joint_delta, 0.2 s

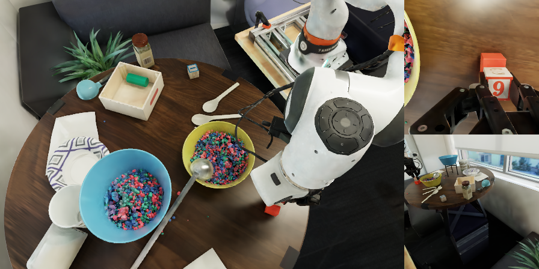R joints 16 13 25 -121 -8 134 7, 429 375 47, -1 1 -100, -63 78 2, 29. Camera 654 431 676, -21 -40 -89, -88 47 -1

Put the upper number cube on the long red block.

R501500500505493499508471
